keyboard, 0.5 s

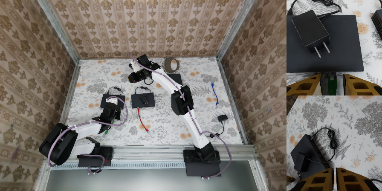R -110 853 619, -70 69 16, 61 48 63, 5. L -207 933 444, 9 67 73, 99 -3 -10, 24. Camera 975, -2 86 50, 100 3 0

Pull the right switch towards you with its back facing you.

R> d49 f3 w28 i6 l7 z5 L> a2 r3 s1
